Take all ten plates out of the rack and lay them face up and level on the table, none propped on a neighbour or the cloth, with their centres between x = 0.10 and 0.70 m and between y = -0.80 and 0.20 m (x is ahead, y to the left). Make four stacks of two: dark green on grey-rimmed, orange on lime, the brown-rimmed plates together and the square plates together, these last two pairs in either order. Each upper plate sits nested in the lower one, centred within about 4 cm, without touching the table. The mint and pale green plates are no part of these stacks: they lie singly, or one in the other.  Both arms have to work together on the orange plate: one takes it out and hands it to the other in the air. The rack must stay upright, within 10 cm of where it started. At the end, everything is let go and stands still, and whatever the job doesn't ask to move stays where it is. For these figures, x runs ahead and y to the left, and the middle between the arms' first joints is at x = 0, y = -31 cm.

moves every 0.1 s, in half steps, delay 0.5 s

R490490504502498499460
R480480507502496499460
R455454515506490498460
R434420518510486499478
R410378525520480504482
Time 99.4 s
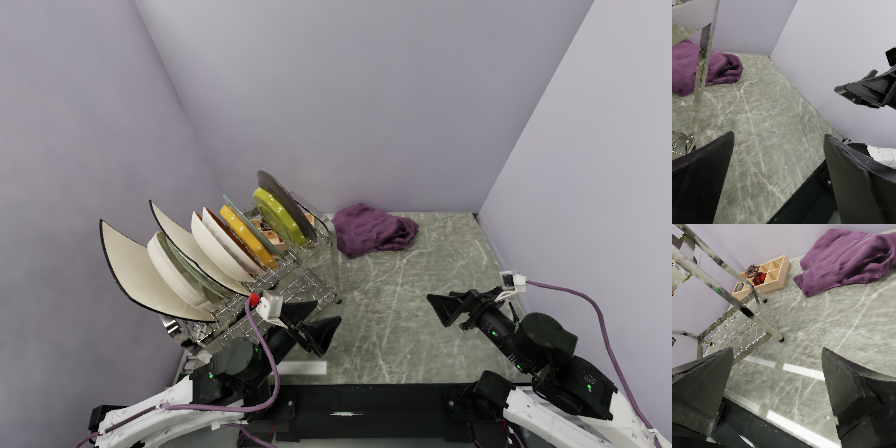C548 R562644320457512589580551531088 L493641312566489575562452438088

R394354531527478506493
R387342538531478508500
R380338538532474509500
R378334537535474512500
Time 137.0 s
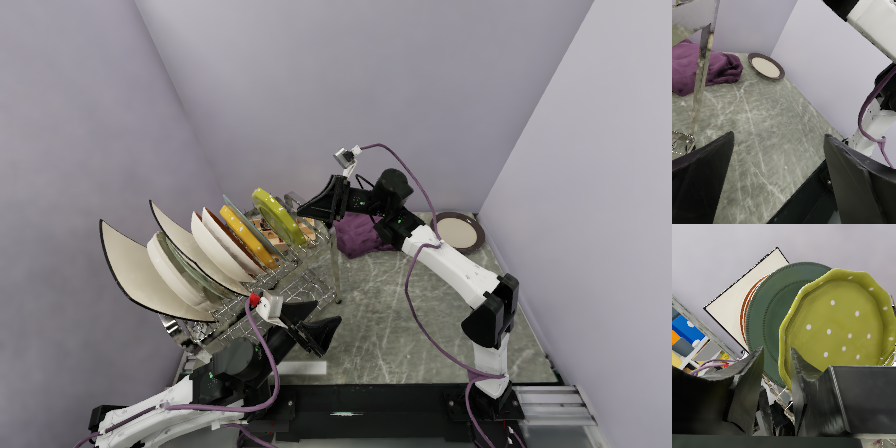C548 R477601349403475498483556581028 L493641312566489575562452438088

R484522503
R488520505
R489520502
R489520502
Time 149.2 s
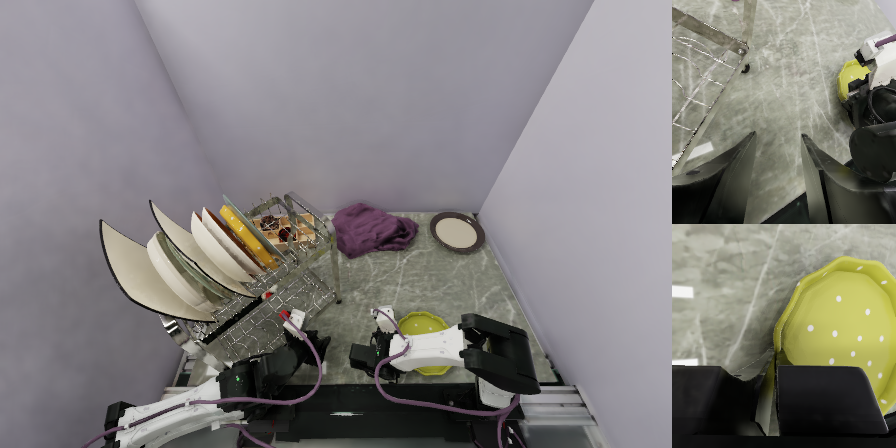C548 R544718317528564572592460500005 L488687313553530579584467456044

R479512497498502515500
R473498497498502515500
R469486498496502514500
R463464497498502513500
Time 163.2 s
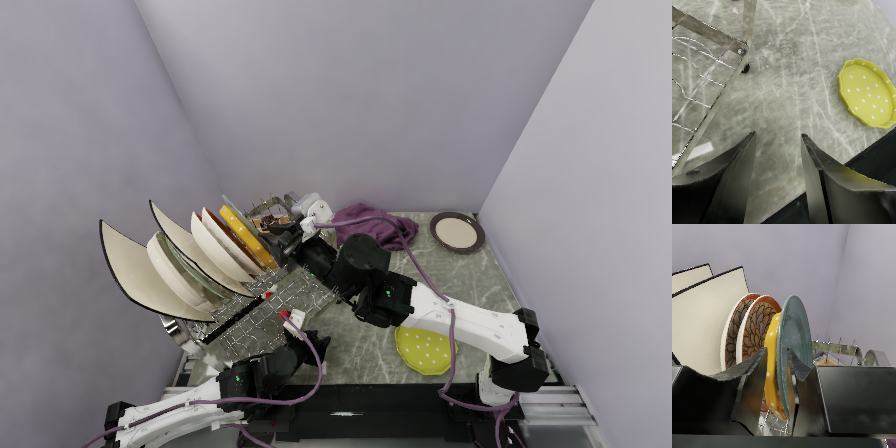C548 R465592328420472553556499583021 L488687313553530579584467456044

R497498503
R488506508
R481514511
R475520517
R473520518
R476516518
R481508514
R482502510502498506500
R490492504502498506500
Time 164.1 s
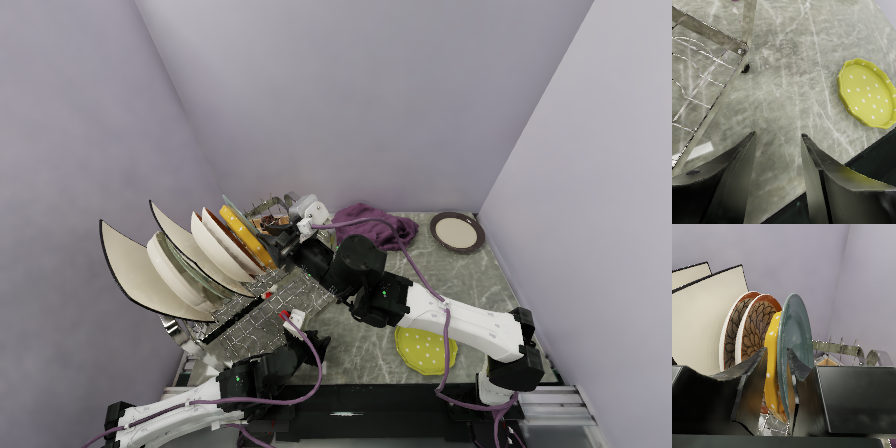C548 R462595329420472554556499583021 L488687313553530579584467456044

R494484500502496506500
R500482497502496506500
R500484497504496505500
R499486496
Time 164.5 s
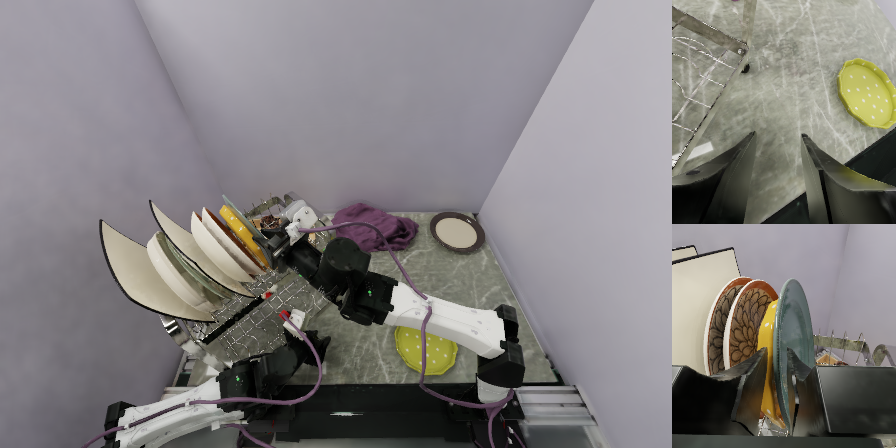C548 R459601332420474555557499582021 L488687313553530579584467456044

R499488496
R499490496
R500492497
R500494497
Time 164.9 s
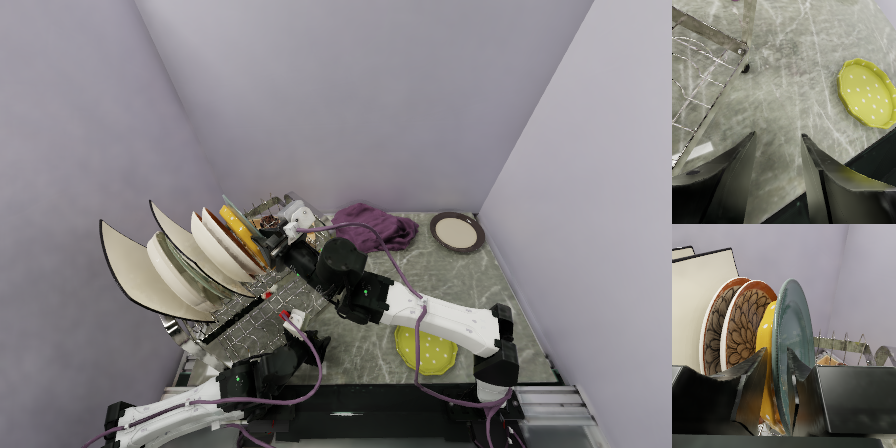C548 R458600333421473555557499582021 L488687313553530579584467456044

R502496499
hold
hold
hold
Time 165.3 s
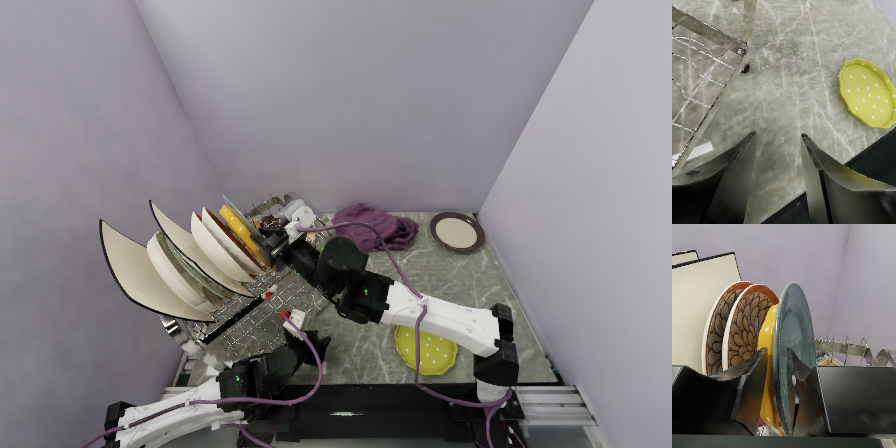C548 R458599332420471553556499583021 L488687313553530579584467456044

R505498509
R510498515
R511498522
R513500524
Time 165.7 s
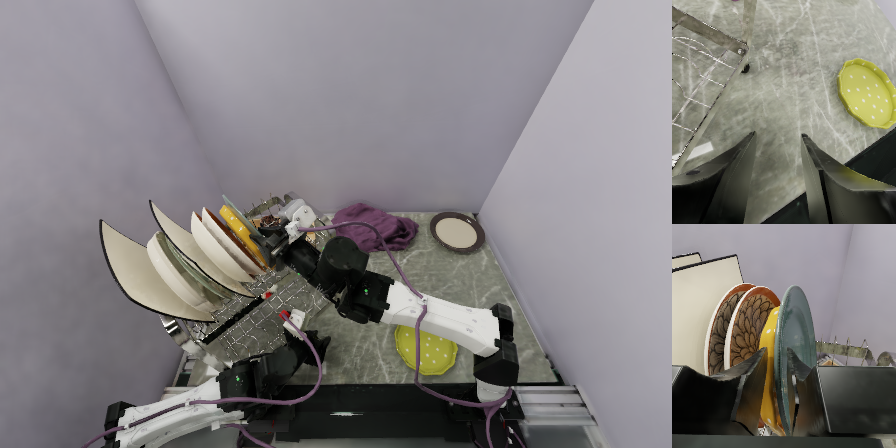C548 R458599332420471553555499583021 L488687313553530579584467456044

R506506519
R503510521
R499510517497504500488
R496510511497506500488
R495512507497506500481
R494514505496506498490
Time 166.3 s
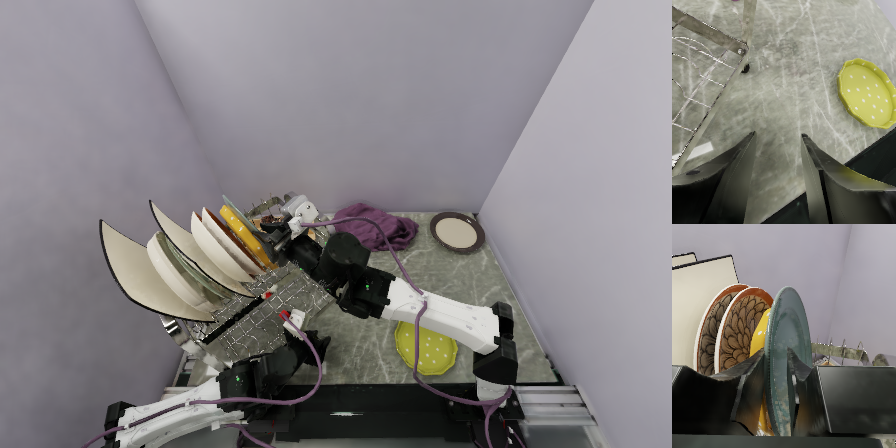C548 R458599335419470551554498584021 L488687313553530579584467456044

R495514507496506498495
R498514510496508498495
R499514511496508498495
R502512511496508498495
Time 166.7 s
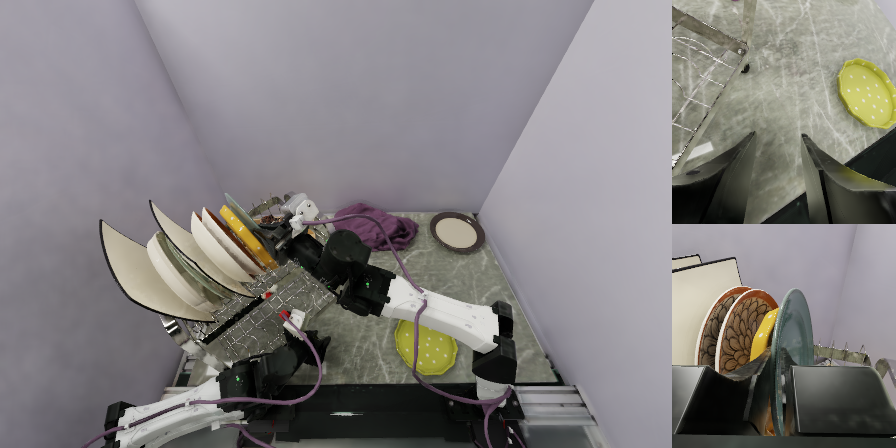C548 R458598335419469550553498585006 L488687313553530579584467456044

R502512511496508498495
R502512511497508497495
R502512511497508497495
R502512511497506497496
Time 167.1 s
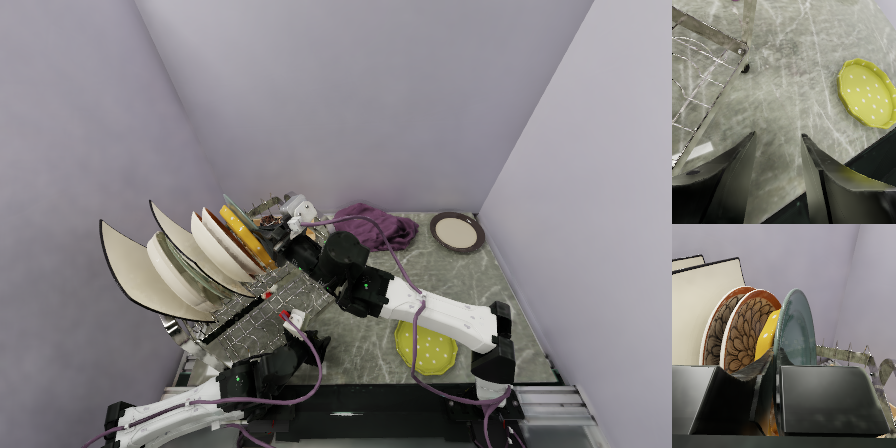C548 R457598334418470549552498585006 L488687313553530579584467456044

R501512510497506497496
R501512510
R501512510
R501512510
